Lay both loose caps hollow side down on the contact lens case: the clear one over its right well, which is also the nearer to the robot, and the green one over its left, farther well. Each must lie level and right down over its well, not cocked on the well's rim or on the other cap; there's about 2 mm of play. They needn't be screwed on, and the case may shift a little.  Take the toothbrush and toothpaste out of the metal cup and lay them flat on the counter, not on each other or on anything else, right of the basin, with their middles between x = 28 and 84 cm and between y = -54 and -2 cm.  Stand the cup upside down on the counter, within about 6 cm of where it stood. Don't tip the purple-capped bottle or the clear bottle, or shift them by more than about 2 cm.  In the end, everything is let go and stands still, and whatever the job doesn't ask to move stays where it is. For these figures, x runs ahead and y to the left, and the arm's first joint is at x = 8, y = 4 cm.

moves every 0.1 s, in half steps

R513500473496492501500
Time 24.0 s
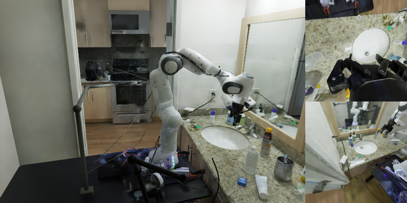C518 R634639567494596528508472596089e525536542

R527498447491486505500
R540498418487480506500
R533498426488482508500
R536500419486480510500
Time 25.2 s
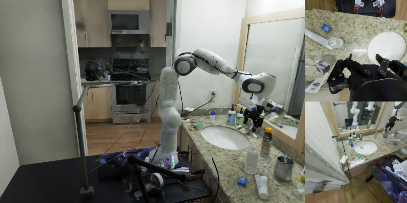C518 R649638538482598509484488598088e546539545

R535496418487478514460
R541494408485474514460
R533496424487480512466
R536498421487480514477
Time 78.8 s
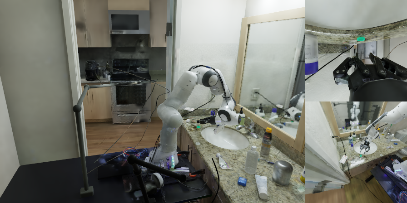C518 R598671654431531566431498428048e579559567

R516492527513504509500e530526496
R518490520513506509500
R522492513510506506500
R523492508508506506500
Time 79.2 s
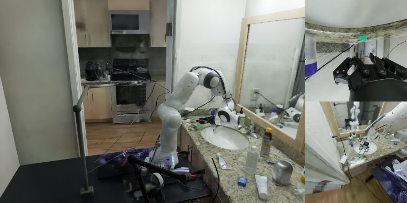C518 R597671656430528566431499428048e581561567

R523492508507506504500
R521492507507506504500
R519492507507506504500
R514494504505504505500
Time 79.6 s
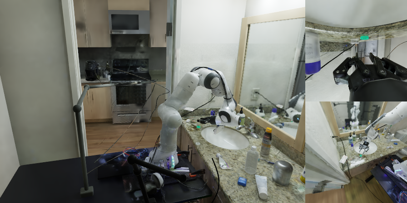C518 R600670656431526568430500429048e582561566

R507498502
hold
hold
hold
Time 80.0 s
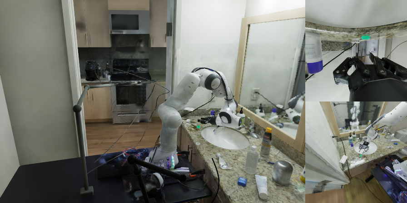C518 R600670657431523569429500429048e583563566

hold
hold
hold
hold
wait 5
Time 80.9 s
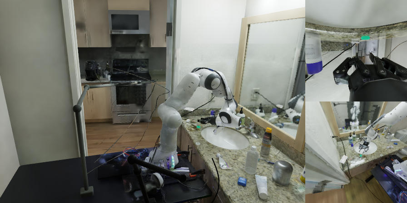C518 R600670657431524569429500429048e583563567

hold
hold
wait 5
R493518496
R487536491
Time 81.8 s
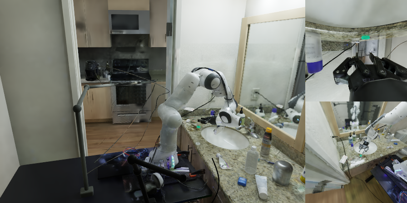C518 R600670656431524569429500429048e583563567

R486554494
R487568499
R490578507
R492582515
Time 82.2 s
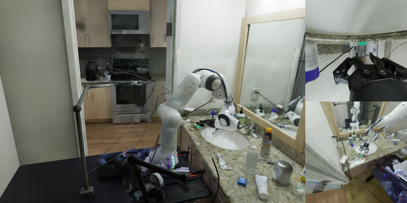C518 R597677655431524568430499429048e585565568

R495572518e540548501
R498560521e537544498
R503540520
R508524514
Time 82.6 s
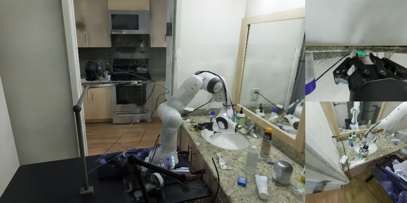C518 R595683657431524568430499429048e588569569

R513520509
R512518507
R509516504
R504510501
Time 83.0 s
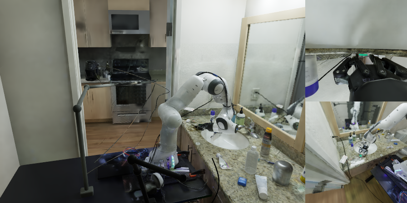C518 R597685658432524569428499430048e589570568

R502504499
hold
hold
R499504498
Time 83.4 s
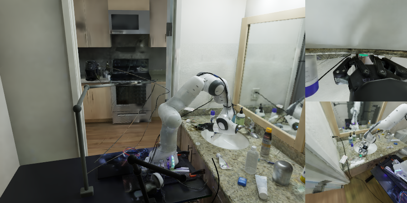C518 R597685658431524569429500429048e590571567

R499504498498500501460
R499504498498500501460
R499504498498500501460
R499504498498500501466
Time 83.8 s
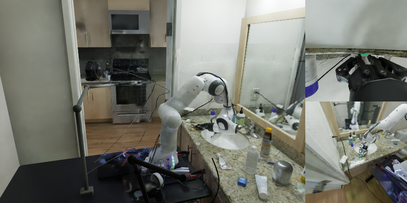C518 R596685658431523569429500429030e590571567

R501504498498500501470
R501504498498500501470
R501504498498500501470
R501504498
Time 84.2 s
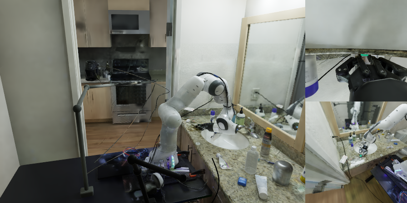C518 R597685658431523569429500429030e590571567

R501504498
R501504498
R501504498
R501482498
R501460498
R499428498
R498394499
R491398498469510531490
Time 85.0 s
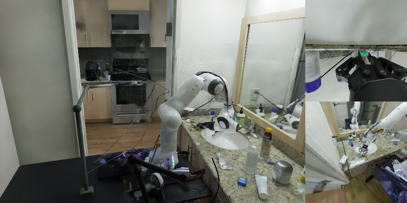C518 R599681658432524569429497430030e589569567

R486414496439520563490
R479440493416530586490
R476458494405534599490
R474466497402538604490
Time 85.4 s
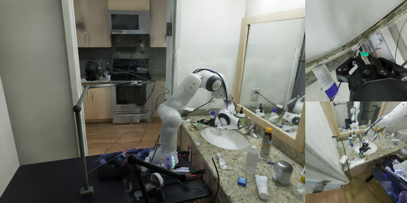C518 R599677658431527568430452448030e585565567

R478464502401540606490
R481462505399542609490
R483458507399544609490
R485456506399544609490
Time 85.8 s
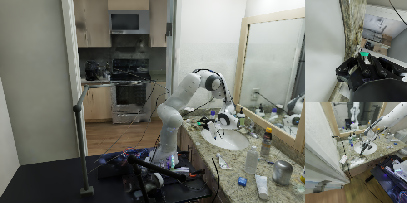C518 R598678657431527567469405506030e584565569

R486456508399544609490
R486454508399544609490
R486456508399544609490
R486456508399544609490
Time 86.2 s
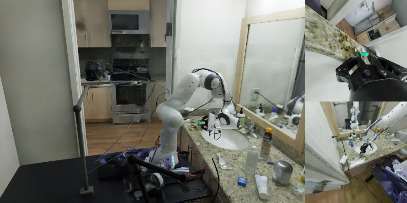C518 R598678657431527567524421557030e583564571

R486456508399544609490
R486456510399544609490
R486456510399544609490
R480476503434540583490
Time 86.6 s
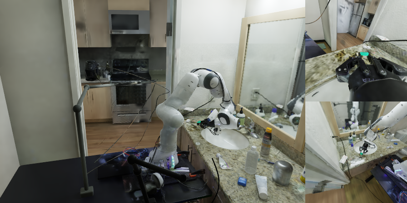C518 R598678656431528567564481574030e582564573

R475494499467534555490
R471506493493528533490
R473512491503524524490e510504485
R481512499506518515490
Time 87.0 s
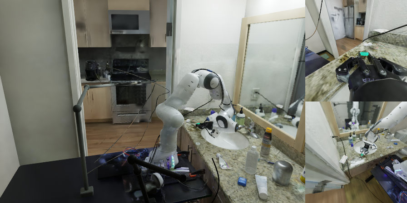C518 R595682654434523571573500568030e583565573

R489508505507514510490
R493502512508512506490
R494496516507510504490
R497492518509508502490
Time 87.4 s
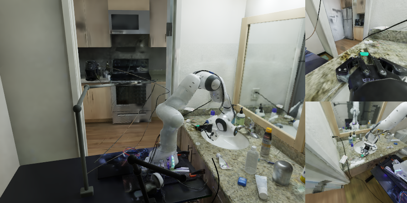C518 R595685653435522573575502567030e585568573

R497496518507508502490
R497502518507508502490
R497504518507508502490
R497504518505508503490
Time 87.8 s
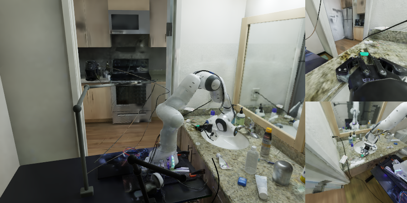C518 R595685653435522573575501567030e585568573

R497504518505508503490
R497504518505508503490
R497504518505508503490
R497504518505508503490
R497504518505508503490
R497504518505508503490
R497504518505508503490
R497504518505508503490
R497504518505508503490
R497504518505508503490
R497504518505508503490
R497504518505508503490
R497504518505508503490
R497504518505508503490
R497504518505508503526
R497504518505508503526
